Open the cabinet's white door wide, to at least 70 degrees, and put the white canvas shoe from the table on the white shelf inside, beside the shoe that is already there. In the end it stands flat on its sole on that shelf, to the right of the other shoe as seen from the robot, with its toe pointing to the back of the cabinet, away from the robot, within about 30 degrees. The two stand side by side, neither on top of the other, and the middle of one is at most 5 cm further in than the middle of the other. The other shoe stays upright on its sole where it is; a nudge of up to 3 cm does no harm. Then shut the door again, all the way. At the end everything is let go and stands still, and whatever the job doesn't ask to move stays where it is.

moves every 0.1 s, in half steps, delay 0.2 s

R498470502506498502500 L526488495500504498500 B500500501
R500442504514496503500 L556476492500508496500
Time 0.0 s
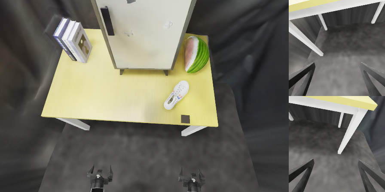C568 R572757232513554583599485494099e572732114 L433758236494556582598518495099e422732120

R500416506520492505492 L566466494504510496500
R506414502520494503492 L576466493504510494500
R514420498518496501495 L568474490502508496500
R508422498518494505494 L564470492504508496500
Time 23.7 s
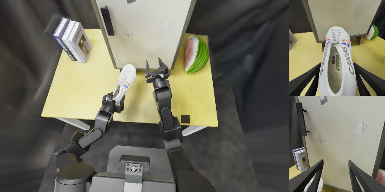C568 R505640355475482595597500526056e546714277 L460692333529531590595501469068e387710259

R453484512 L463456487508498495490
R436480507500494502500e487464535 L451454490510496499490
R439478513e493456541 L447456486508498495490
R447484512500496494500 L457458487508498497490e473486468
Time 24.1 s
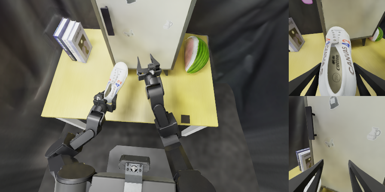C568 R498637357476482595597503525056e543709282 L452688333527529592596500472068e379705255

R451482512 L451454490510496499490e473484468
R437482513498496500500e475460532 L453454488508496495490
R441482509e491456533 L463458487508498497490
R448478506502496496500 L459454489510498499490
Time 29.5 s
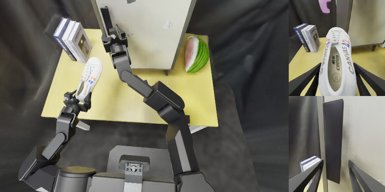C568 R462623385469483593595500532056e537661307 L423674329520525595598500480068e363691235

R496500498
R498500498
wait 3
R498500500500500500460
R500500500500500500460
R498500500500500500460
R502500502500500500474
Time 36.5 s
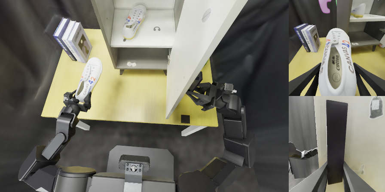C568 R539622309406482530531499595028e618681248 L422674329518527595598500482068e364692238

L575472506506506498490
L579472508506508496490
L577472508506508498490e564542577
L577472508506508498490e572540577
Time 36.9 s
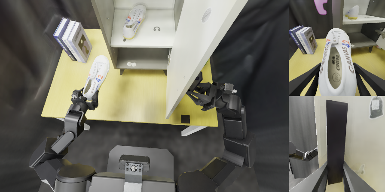C568 R539622309406482530531499595028e618681248 L434670331521524595598501479068e370697249

L577474510506506494490
L573476512504506498490
L573478514502506498490
L570478517504504498490
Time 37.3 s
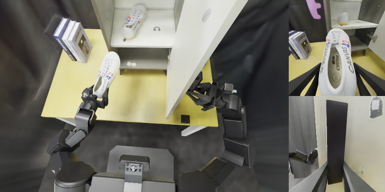C568 R539622309406482530531499595028e618681248 L451665331526520594596500474068e384704265

L572480518502504498490
L574484518500504498490
L574480520502504498490
L574482518502504500490
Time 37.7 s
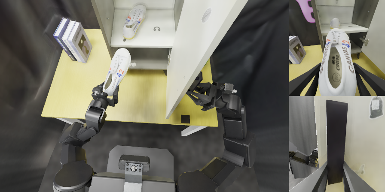C568 R539622309406482530531499595028e618681248 L464660333529517594596500471068e398706277

L572482518502504500490
L568484519
L564486517500502500490
L541492513
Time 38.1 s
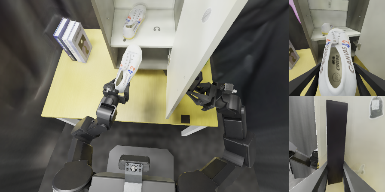C568 R539622309406482530531499595028e618681248 L475656335531515594595499468068e409706285

L533494511500502502490
L531492514
L527492512
L529494510502502500490
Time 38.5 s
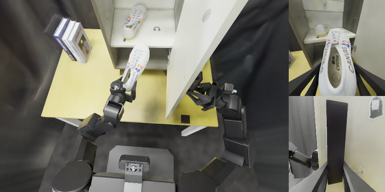C568 R539622309406482530531499595028e618681248 L484654337533514593594500467068e418705290

L525496510
L523498510
L523494508
L519496509
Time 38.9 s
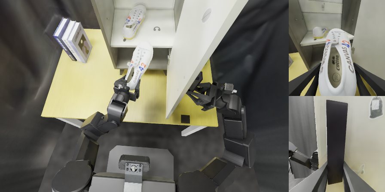C568 R539622309406482530531499595028e618681248 L488653337534513593594499466068e422704292

L519494509
L521496508
L519494509500500500490
L517496509
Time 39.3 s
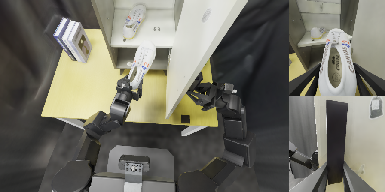C568 R539622309406482530531499595028e618681248 L491652338534513593594499465068e425704293

L513498507
L508498505
L504498506
L504498506
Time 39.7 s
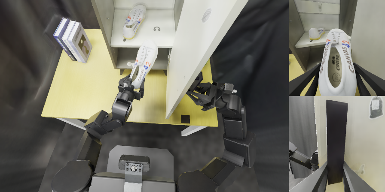C568 R539622309406482530531499595028e618681248 L492652338535513593594499465068e426704294

L504498506
L504498506
L504500504
hold
hold
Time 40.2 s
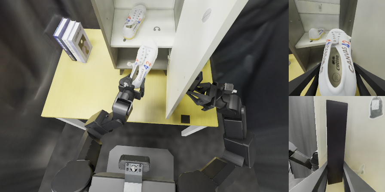C568 R539622309407482530531499595028e618681248 L493651338534513593594500465068e427703294

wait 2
L510496525500498502490
L520496551498496502490
L527498568496494502490
L528502572494492500490
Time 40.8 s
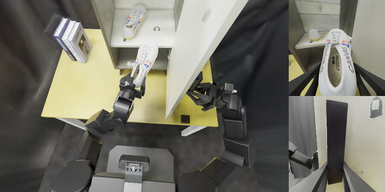C568 R539622309407482530531499595028e618681248 L494651341533512594594500467068e428703295

L524502574494492500490
L524500576494492500490
L520498577494490500490
L522500575494492500490
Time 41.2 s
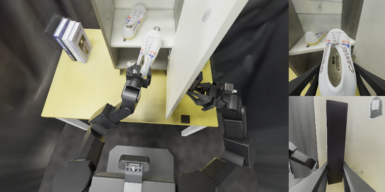C568 R539622309407482530531499595028e618681248 L500650356528514595596501472068e435697299

L522502575494494500490
L520504575492492501490
L516504577492492501490
L518502577492494501490
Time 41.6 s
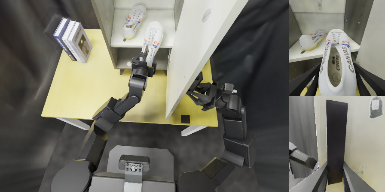C568 R539622309407482530531499595028e618681248 L505650370523516596597501476068e441692303

L514504577492492501490
L514504577492492501490
L516508575492494501490e522448522
L514508575492494501490e518444523
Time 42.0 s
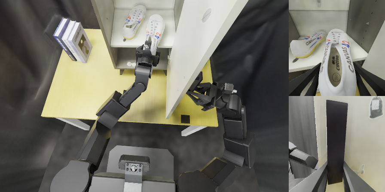C568 R539622309407482530531499595028e618681248 L509649384519519596598501480068e447684307

L506508578492492505490
L512510573490496503490
L508510546492498501490
L501508540494496498490
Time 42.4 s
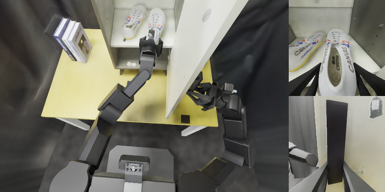C568 R539622309407482530531499595028e618681248 L512650396516522596599501483068e451676310

L499506544496496498490
L503502536494496498490e509454511
L502506528494498498490e505458510
L498504526
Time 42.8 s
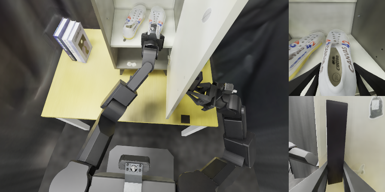C568 R539622309407482530531499595028e618681248 L514652405515527595599499485068e455669312

L492508527496496502490
L496514520494498500490
L505510512
L503508510
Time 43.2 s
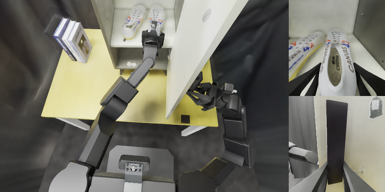C568 R539622309407482530531499595028e618681248 L514654410513528595599502486068e457664313

L501504508e496480504
L499504510496500496490e496476506
L495504512
L489510513
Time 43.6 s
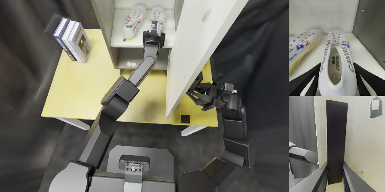C568 R539622309407482530531499595028e618681248 L517655410515529594599500484068e458662313

L491508509
L492506505
L492506503
L492506503
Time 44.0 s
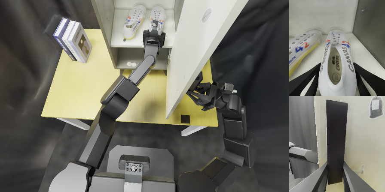C568 R539622309407482530531499595028e618681248 L515655412514528595599501485068e458661313

L492506503
L494506502
L494506502
L496504500
L498504500
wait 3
L500502500500500500524
L500502500500500500524
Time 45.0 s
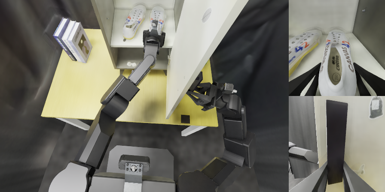C568 R539622309407482530531499595028e618681248 L515655412514529595599500485068e458661313

L496486476498500500522
L492468452500500500505
L495438436508504499500
L492434428508506499500e450500506
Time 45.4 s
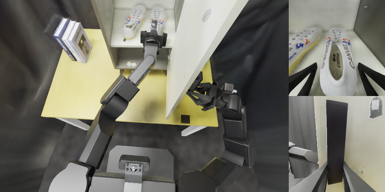C568 R539622309407482530531499595028e618681248 L514654408513532594599499486090e455661314

L488426427512508501500e444492508
L484422427512510501500
L485426433512510499500
L489426439514508499500
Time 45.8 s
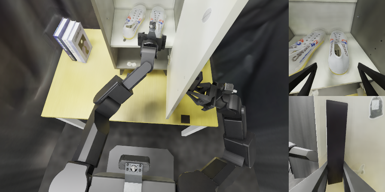C568 R539622309407482530531499595028e618681248 L510645395516532593599499484090e447662315

L495450460510506501500
L501470482508504501500
L500488494
L498494496
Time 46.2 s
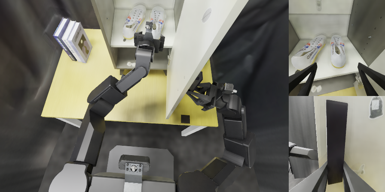C568 R539622309407482530531499595028e618681248 L509636388520528594598499480090e442661315

L498494496
L498494496
L498494498
L500496500
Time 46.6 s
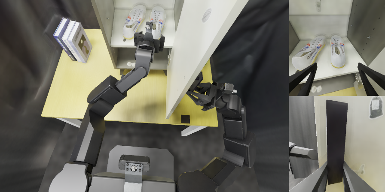C568 R539622309407482530531499595028e618681248 L509636388520527594598499480090e442661315

L500496500
hold
R500500500500500500507 L483504483
L463512467500502500500
L450518456
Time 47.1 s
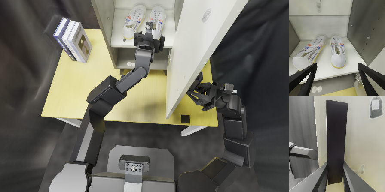C568 R539622309407482531531499595028e618681248 L508635387519527594598500480090e439662315

L450532454498504500500
R496500500 L458530451498506500500
R490500501500502500500 L458522449500506500500
R478500502498504500500 L452522454
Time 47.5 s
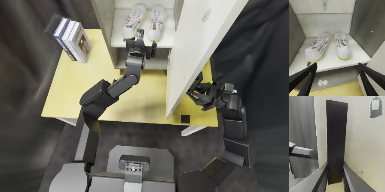C568 R539622309407482531531499595028e618681248 L498639379521527594598500479090e429667313

R470502502498506498500 L448526456
R460502501500508500500 L447528462
R450500502502508500500 L447528464498502498500
R438500505500508500500 L443530468
